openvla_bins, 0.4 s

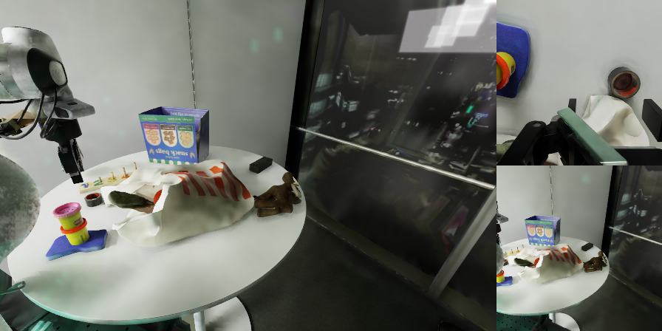R -484 28 590, -5 89 45, -56 -40 73, 66. Camera 426, 4 -90 -43

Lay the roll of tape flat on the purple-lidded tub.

125 146 144 128 130 129 192
